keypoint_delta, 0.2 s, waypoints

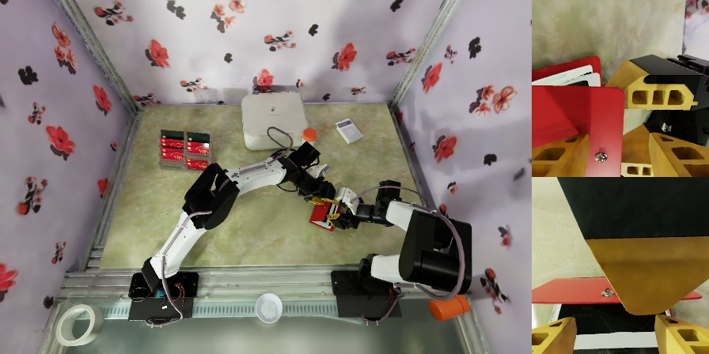R 225 807 342, -75 56 35, 41 -1 91, 50. L 205 781 364, 74 59 -32, 54 -81 -22, 38. Camera 851, 0 86 50, 100 0 0

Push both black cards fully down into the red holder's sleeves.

R499501500498493503494496495 L500500500503496499498504501
